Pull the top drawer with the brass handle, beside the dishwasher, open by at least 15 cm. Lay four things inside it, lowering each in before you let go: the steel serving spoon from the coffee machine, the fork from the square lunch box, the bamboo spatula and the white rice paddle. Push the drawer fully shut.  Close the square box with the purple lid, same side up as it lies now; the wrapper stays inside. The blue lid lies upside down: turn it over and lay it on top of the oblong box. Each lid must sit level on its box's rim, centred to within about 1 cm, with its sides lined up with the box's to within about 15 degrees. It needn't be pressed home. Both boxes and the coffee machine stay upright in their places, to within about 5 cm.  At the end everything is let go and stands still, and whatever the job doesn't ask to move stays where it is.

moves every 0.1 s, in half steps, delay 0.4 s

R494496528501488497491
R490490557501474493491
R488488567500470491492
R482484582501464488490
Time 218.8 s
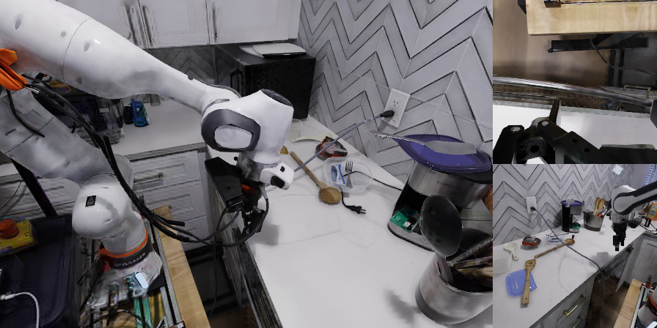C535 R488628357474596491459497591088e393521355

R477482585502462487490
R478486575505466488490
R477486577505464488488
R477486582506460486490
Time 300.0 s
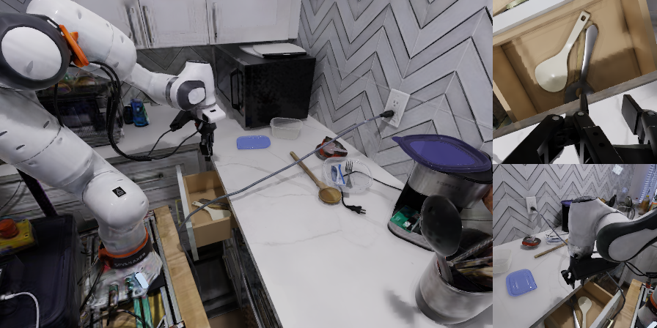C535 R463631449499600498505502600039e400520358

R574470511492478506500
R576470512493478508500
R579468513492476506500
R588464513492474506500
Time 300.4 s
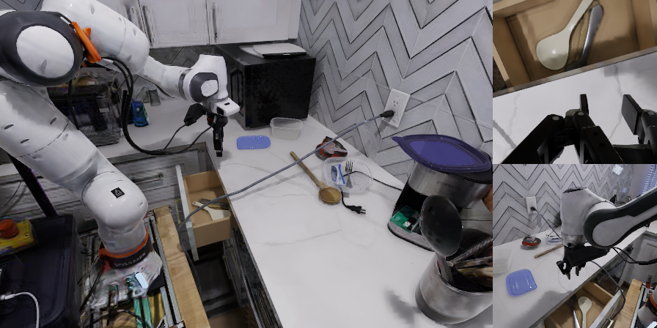C535 R473627449499600495495505600039e405519362

R575472513492478506500
R576472512493478508500
R581472512493476508500
R591466509492474506500
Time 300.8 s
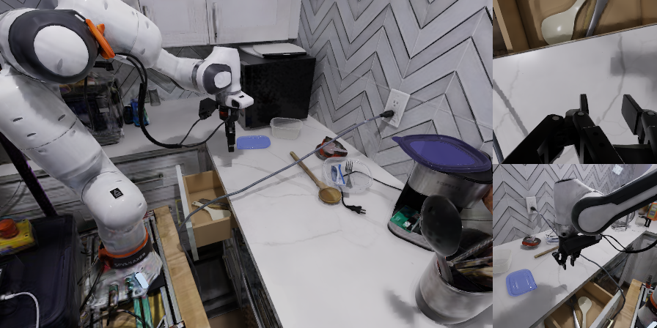C535 R484622449499600493487507599039e410519367

R575474510492478506500
R578476506492476506500
R582478502493472508500
R593476496493468508500
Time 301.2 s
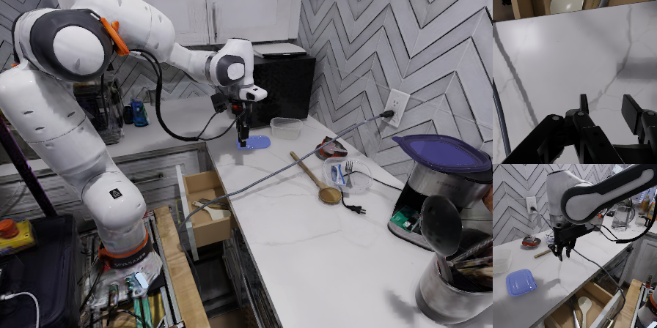C535 R494618450499600491480509598039e414520370

R578480498493474508500
R579484492493472508500
R581486487490468507500
R590486482490464507500
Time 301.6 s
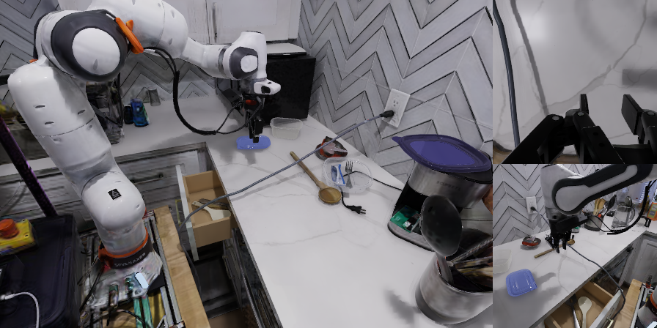C535 R506613448500599488469511594039e420521375

R574490486493470508500
R576494481493468508500
R576498473493466508500
R585498464490462507500
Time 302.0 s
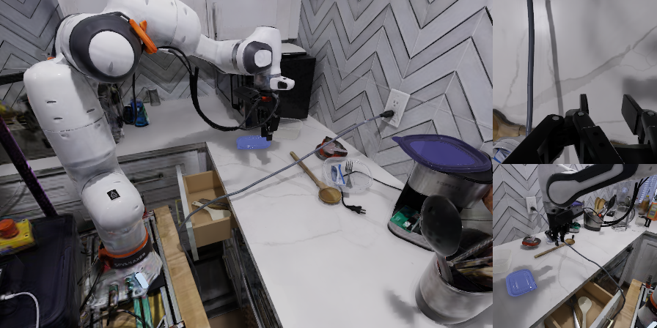C535 R518610445501599485457514589039e426522379

R567500474493468508500
R566504467493468508500
R568508462493464508500
R575508454490460507500
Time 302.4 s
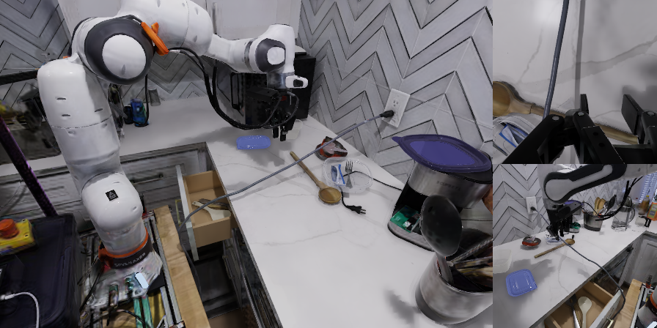C535 R527609441503598482447516583039e430524381

R559508467495470507500
R563510465495468507500
R565514461494464505500
R576516451494460505500
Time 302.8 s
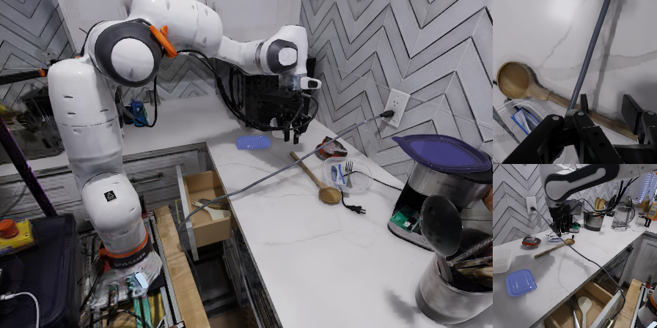C535 R537609434504598479436519574039e434525382

R562514467496468505500
R569518468497468504500
R576520469497466504500
R586524462495462503500
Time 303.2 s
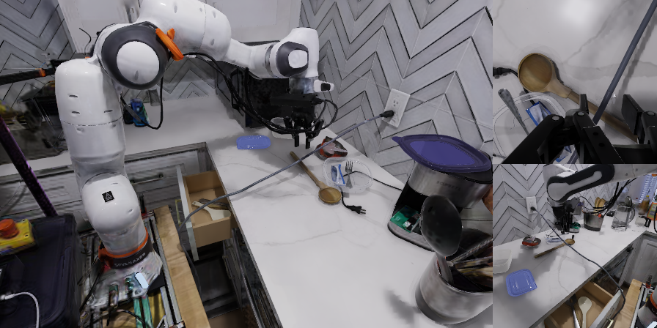C535 R546610425506597475425520562039e438527383

R573522471497470504500
R580530481497472504500
R587536490499474503500
R597542494499474503500
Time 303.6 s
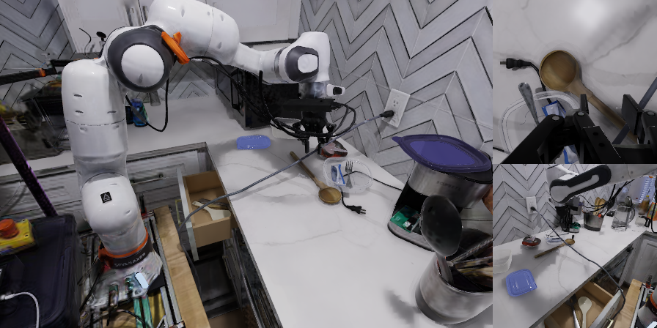C535 R553611419508596474418521553039e441528383

R585540498499478503500
R581540507499484503500
R571538515501488502500
R565534520501490502500
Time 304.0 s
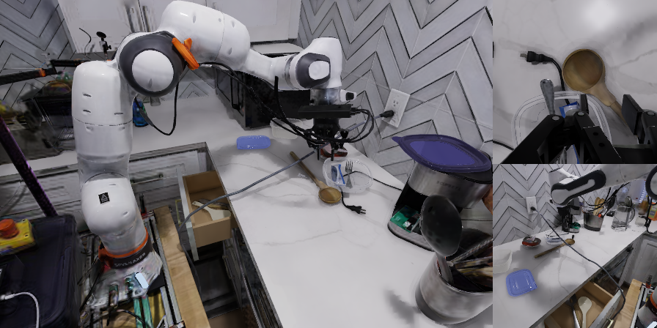C535 R562614413510596473412521543039e446531384

R559532521503490501500
R552528518503492501500
R544526515504492503500
R540522515504492503500
